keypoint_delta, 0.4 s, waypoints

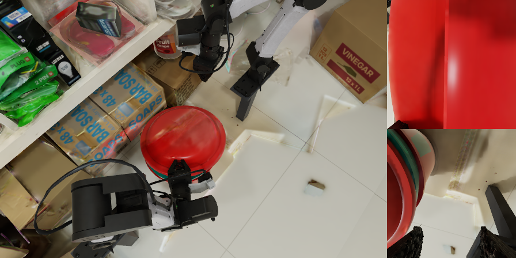R 47 740 544, -2 100 -10, 45 10 89, 51. L -44 798 251, -6 25 97, 5 97 -25, 42. Camera 1163, 0 91 41, 100 0 0

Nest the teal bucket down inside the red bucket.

R500500500498500496502500504 L494511501484483506489492498
